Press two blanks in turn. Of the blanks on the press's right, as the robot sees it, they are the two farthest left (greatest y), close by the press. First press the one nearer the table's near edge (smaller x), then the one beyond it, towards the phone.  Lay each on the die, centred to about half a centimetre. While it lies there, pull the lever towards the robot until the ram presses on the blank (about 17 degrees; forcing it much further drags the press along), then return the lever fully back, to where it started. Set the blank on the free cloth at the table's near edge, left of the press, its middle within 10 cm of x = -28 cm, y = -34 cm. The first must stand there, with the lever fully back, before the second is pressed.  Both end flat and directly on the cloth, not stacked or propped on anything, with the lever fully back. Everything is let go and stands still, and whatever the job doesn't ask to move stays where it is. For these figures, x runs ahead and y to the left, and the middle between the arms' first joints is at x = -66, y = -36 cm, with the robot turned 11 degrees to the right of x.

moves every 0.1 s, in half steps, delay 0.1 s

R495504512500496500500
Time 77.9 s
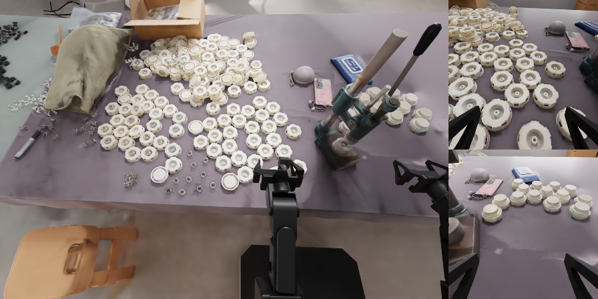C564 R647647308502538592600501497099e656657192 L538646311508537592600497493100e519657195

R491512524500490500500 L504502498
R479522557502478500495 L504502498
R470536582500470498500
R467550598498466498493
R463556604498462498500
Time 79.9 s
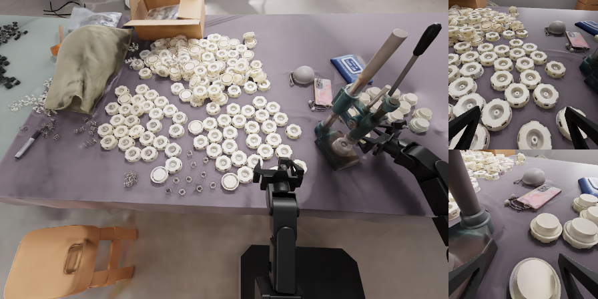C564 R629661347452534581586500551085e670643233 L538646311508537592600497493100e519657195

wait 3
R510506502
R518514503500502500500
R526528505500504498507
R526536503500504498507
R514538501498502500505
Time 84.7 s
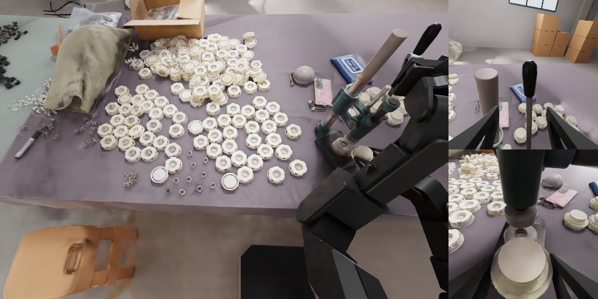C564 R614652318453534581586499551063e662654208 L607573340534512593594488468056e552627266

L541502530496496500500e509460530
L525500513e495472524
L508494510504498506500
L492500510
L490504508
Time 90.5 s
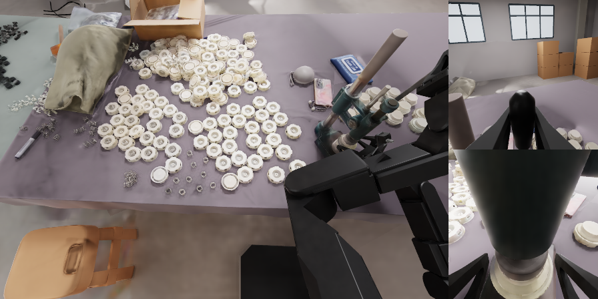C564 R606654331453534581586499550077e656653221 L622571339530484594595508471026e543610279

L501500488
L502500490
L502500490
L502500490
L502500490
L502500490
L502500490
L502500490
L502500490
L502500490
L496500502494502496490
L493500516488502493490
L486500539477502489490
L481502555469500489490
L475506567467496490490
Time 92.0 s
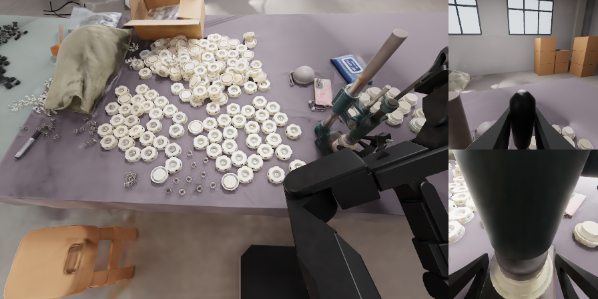C564 R606654331453534581586499550077e656653221 L621571342533492594594502467026e542609280

L471508573467494490490
L475510563474494491490e499466516
L477510553478494493490e497468514
L486508537486496497490
L487506529490496498490
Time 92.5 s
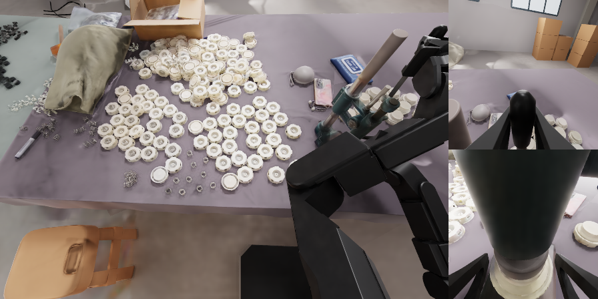C564 R606654331453534581586499550077e656653221 L617573354532510594594487469026e542604282

L491504520494496498490
L493502516
L493502514e498490504
L493502512e496490504
L494502510
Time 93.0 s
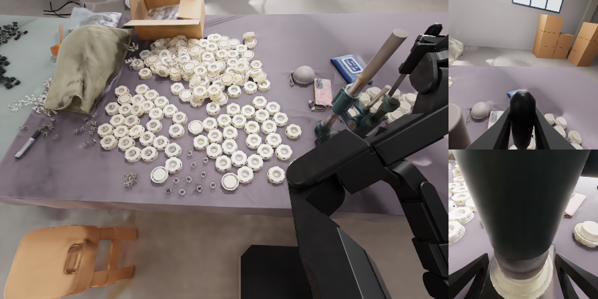C564 R606654331453534581586499550077e656653221 L617574356532512594594485470026e542603283

L494502508
L496502508
L496502506
L496500506
L496502506
L496502506
L496502506
L494502506
L496502506
L496502506
R500500500500500500460 L496502506500500502528
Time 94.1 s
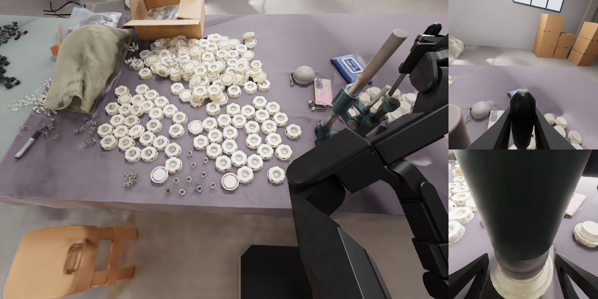C564 R606654331453534581586499550077e656653221 L617574356532513594594485470026e542602283

R500500500500500500460 L496502506500500502528
R500500500500500500460 L494502506498498500524
R500500500500500500460 L502502498498502500505
R498500500500500500460 L510500494
L508498494
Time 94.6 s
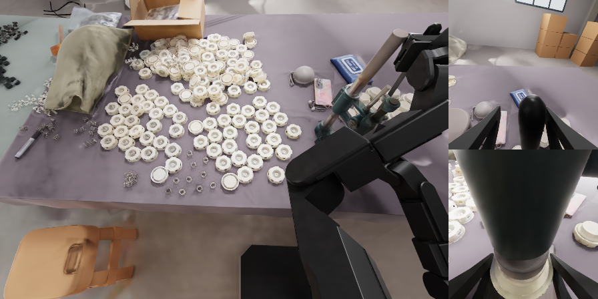C564 R606654331453534581586499550063e656653220 L615574358530513594595486472052e542601283

L506498494
R507500488 L506498492
R513498477 L506498492504500500500
R526496455 L506498492
R541498436 L506500492
R552496425 L506502492e492490504
R548492422 L506502492e492488504
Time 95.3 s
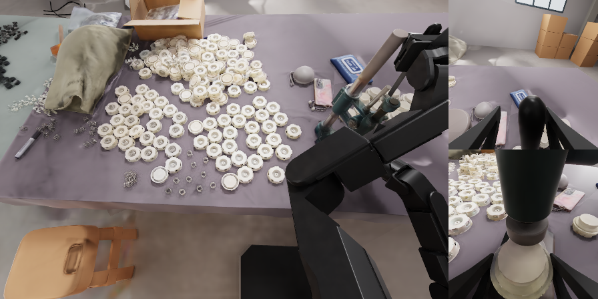C564 R609654322452534581586500551063e658654213 L615574358530513595595485472052e542601283

R505494430 L506494494
R463496440 L498488498
R407498448 L496494500
R363500446502496506490
R345504441500496508490
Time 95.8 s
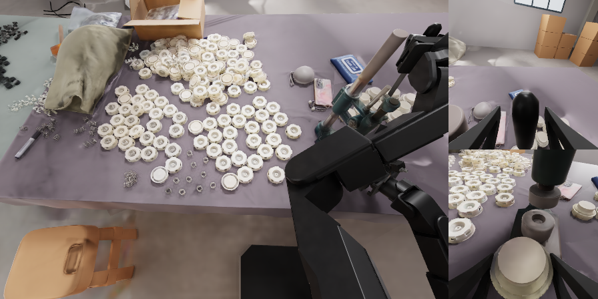C564 R609656310456536582587497548063e658656200 L616574357531512594595486471052e541600284

R355506443500496506490 Le492484506
R359506445500496506490 Le492484506
R361510449
R380532454496496504490e454500496
R398560459494496502490e480500505
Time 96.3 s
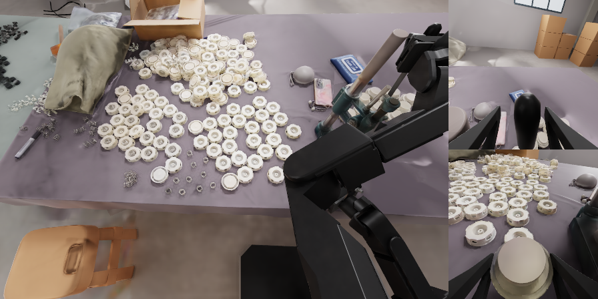C564 R576657298454532583587497549063e635659192 L616573357531512594595486471052e540598285

R439572471496494496490
R467572482494496494490
R486550491
R490540490e521500519 Le492486504
R492524492498500500527e521500519 Le492486504
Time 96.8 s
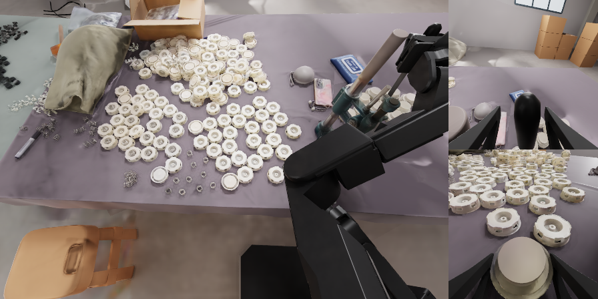C564 R562668293454533582587500549063e632659193 L616574357531512594595486471052e540598285

R494518494500494496527 L498494502
R502508502500498496525 L498494500
R504506504500500498506
R504506504
R504508502
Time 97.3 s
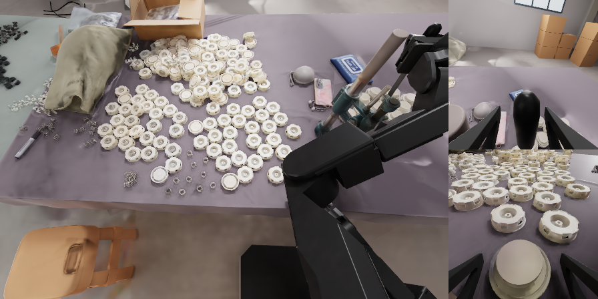C564 R560670291452533582586500550089e634659195 L616574357530512594595487471052e539597285

R504506502
R502504502
hold
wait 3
R500482498
R500466500
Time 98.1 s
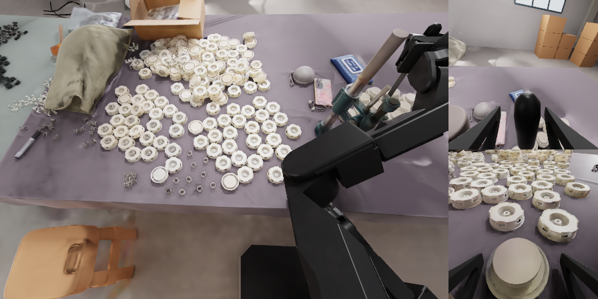C564 R561671292453534581586500550089e635659195 L616574357530512594595486471052e539597285

R508432504
R516406509506500504500e525500527
R551418524508500504500e558498533
R582444532510498502500
R618472538506502500500
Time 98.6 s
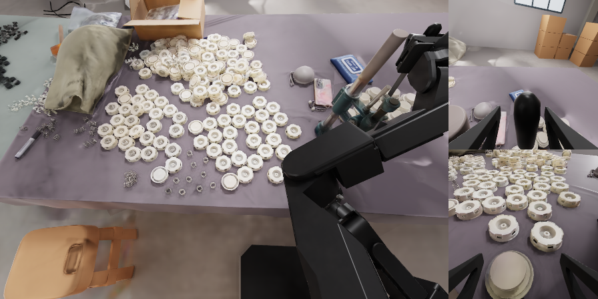C564 R566661293451535580586501552089e642658199 L616574357530512594595486471052e539597285

R634480544
R639474549506504500500
R637472552506504500500
R632476548506502498500
R632478546506502498500
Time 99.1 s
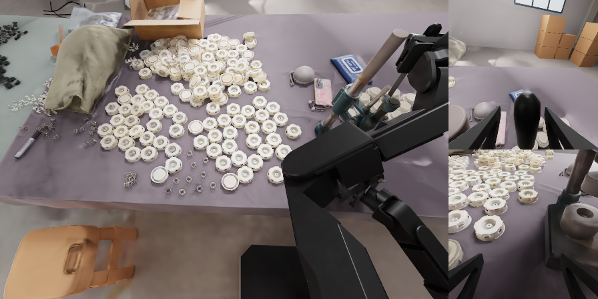C564 R596659303451536580586502552089e664654203 L616574357530512594595486471052e539597285

R631484556504506498500
R629496564502508496500
R610502587502512496500
R597506603500518496500
R564506621498522500500
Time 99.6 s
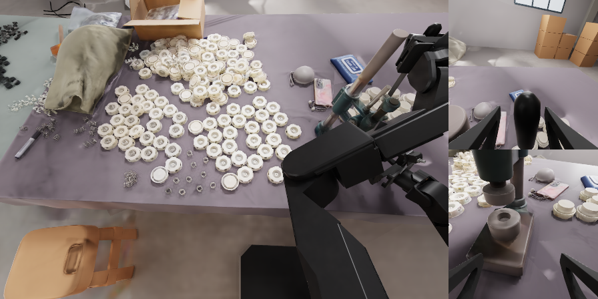C564 R625656319456534583588499547089e680646210 L616574357530512594595486471052e539597285

R542508628498524502500
R514514631498522504495
R502520630498520502495
R491530609496514500500
R478540589494506500500
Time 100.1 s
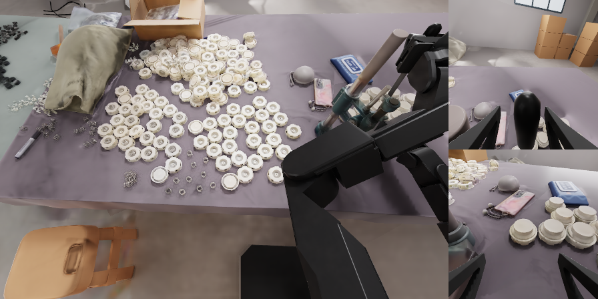C564 R636656351472532591596499530084e673642233 L616574357530512594595486471052e539597285

R473542553
R476538533
R483522511
R482514503
R478502499
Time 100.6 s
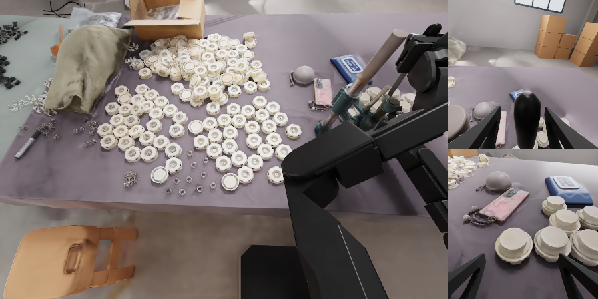C564 R635661362475534591596500526084e668637245 L616574357530512594595486471052e539597285

R478502499
R478500499
R478500499
R482500499
R492500498
hold
